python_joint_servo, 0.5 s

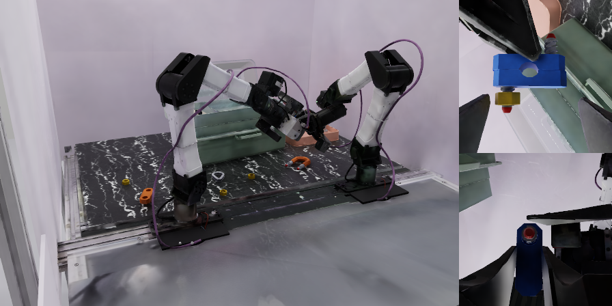R joints -2 73 37 -43 -67 103, 213 -143 170, 11 91 -39, -99 13 1, 26. L joints -70 84 56 -3 -8 105, 208 -94 204, 42 -75 -51, 6 59 -81, 90. Camera -919 553 583, 86 -35 -37, -38 -93 0
right.servo_j([-0.040, 1.266, 0.648, -0.750, -1.172, 1.801])
right.gripper.move(0.026)
left.servo_j([-1.215, 1.464, 0.983, -0.061, -0.132, 1.833])
left.gripper.move(0.090)

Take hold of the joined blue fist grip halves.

right.gripper.move(0.000)
left.servo_j([-1.204, 1.531, 1.006, -0.005, -0.106, 1.843])
